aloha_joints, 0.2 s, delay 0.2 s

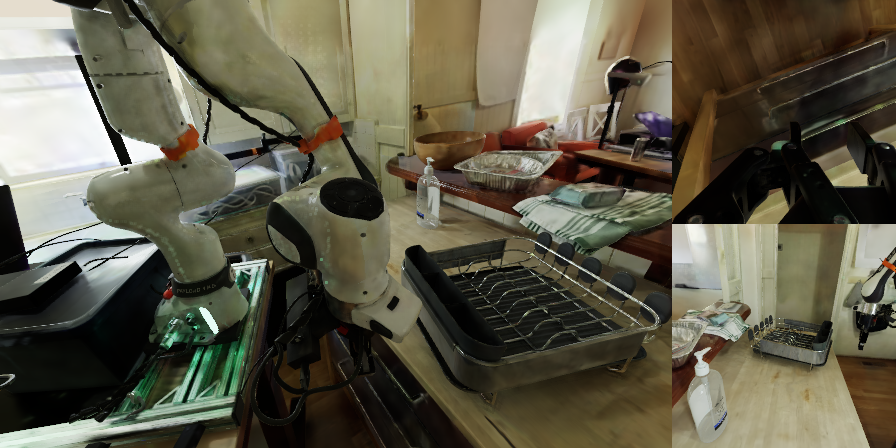R joints -53 6 16 -153 15 151 -52, 316 -209 77, -2 20 -98, -1 98 20, 40. Camera 286 -556 514, 5 90 -43, 99 -10 -11
[-0.931, 0.099, 0.285, -2.669, 0.269, 2.632, -0.904, 0.45]

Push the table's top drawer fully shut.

done
